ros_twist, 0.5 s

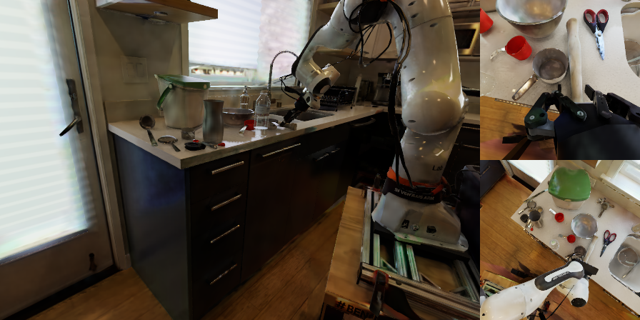R 518 -441 28, 59 -2 -81, -7 -100 -3, 59. Camera 139 747 270, 44 -83 -35, -87 -49 6

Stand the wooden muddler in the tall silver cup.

twist: {linear: {x: 0.001, y: 0.000, z: 0.000}, angular: {x: 0.00, y: 0.00, z: 0.00}}
gripper: {position: 0.059}
